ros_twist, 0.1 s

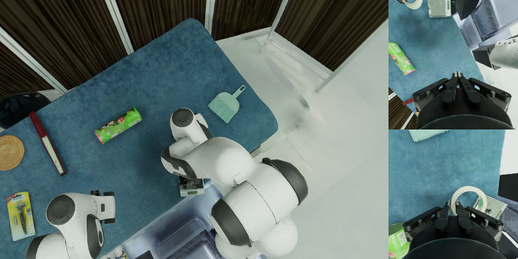R 392 -218 78, -2 1 -100, -100 -1 2, 12. L 285 162 254, 0 0 -100, -92 39 0, 1. Camera 133 -114 1313, 23 -13 -97, -49 -87 0

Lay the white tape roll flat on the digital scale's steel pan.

right_twist: {linear: {x: -0.102, y: 0.049, z: 0.001}, angular: {x: 0.00, y: 0.00, z: 0.00}}
right_gripper: {position: 0.000}
left_twist: {linear: {x: 0.000, y: 0.000, z: 0.000}, angular: {x: 0.00, y: 0.00, z: 0.00}}
left_gripper: {position: 0.000}
